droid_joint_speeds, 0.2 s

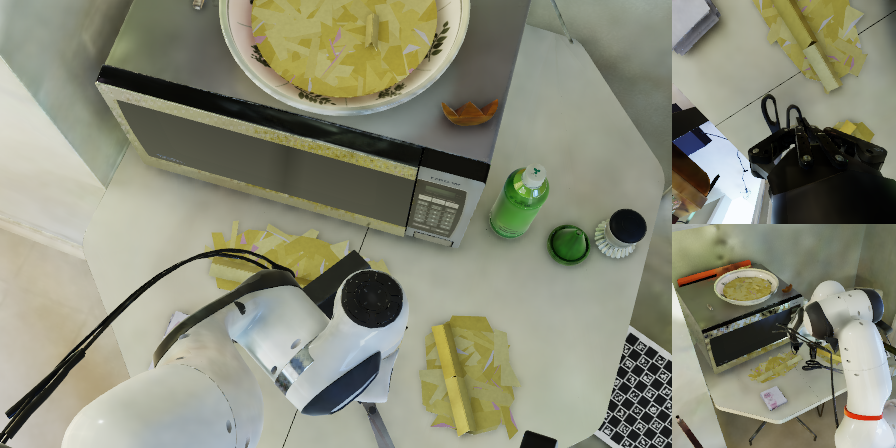R joints 0 33 -15 -117 14 147 94, 567 -160 64, -1 0 -100, 87 -49 -1, 7. Camera 372 -212 1218, 31 14 -94, 38 -92 -2

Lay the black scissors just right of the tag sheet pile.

[-0.06, -0.10, 0.11, -0.15, -0.16, 0.08, -0.53, 0.99]
